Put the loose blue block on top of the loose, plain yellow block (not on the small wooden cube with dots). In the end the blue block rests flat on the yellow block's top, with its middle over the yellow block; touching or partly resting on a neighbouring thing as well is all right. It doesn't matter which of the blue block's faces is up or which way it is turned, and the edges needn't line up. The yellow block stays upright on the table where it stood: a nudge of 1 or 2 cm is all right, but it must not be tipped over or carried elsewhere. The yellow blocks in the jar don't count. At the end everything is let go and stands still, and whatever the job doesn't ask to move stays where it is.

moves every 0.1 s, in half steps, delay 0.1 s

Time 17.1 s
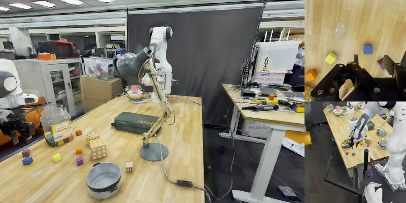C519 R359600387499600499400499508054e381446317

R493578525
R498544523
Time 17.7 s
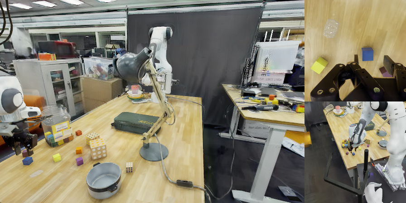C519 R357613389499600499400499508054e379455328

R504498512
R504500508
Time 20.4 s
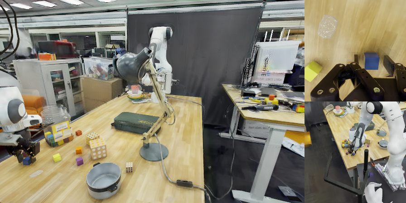C519 R357623389500600500400500502052e377462335

R500500500500498500460
R500500500500498500460
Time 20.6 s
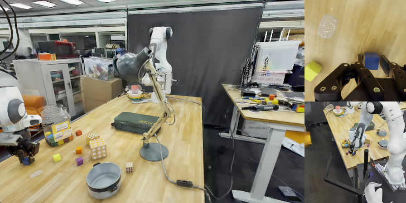C519 R357623389500600500400500502035e377462335

R500500500500500500470
R500500500500500500475
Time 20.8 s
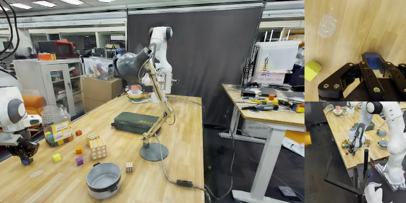C519 R357623389500600500400500501026e377462335

R500500500500500500475
R500500500500500500475
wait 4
R502482501
R502466501
R510434502
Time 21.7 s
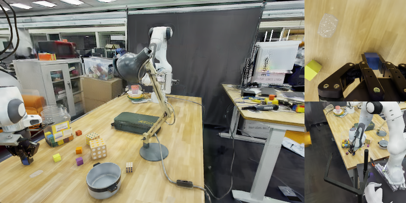C519 R357623390500600501400500501026e377461334

R517404500
R550386497
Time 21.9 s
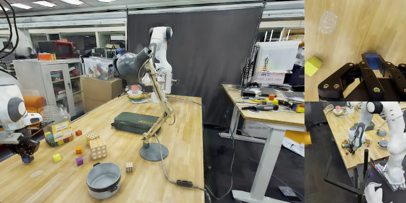C519 R357620391500600502400500501026e377460333

R581378493
R615406493
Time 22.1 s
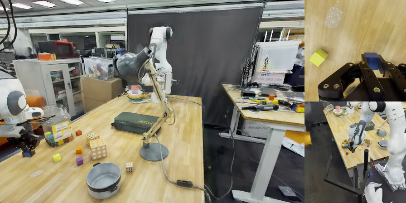C519 R360613394500600502400500501026e380456329

R636436494494502500490
R624468492494500500490
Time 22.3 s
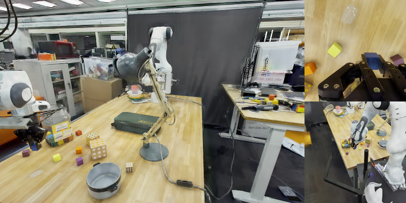C519 R369607395500600503400500501026e384452325

R605490491493500502490
R565502490493500502490
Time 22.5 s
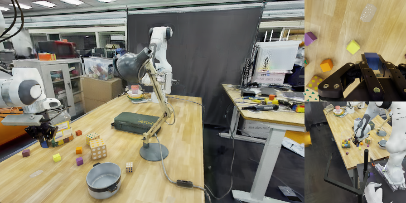C519 R380605396501600503400501501026e388451323

R538508490495500502490
R512508491
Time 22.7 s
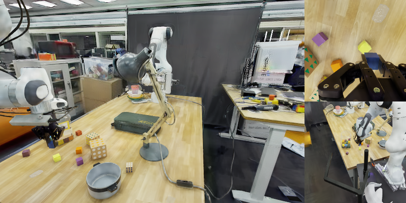C519 R386605396501600502400501501026e391451323

R500504494
R497502497
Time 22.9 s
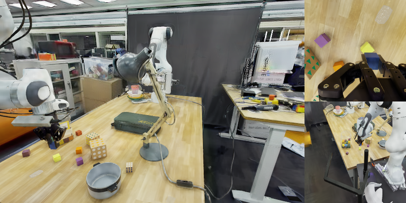C519 R388606395501600502400501501026e391451323

hold
hold
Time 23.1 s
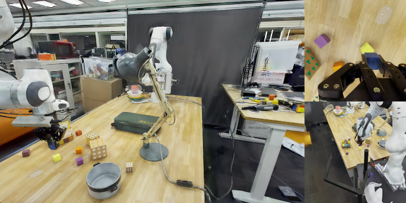C519 R388606395501600501400501501026e392451323

R499498497
R499498497
R499498497
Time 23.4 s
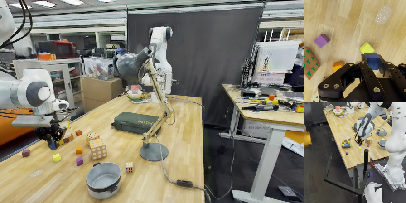C519 R387606395500600501400500501026e392451323

R499498497
hold
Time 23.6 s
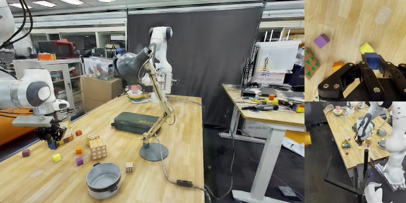C519 R387606395500600501400500501026e392451323

hold
hold
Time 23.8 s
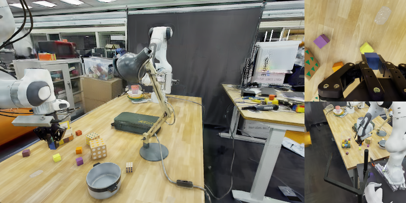C519 R387606395500600500400500501026e392451323

hold
R500516500
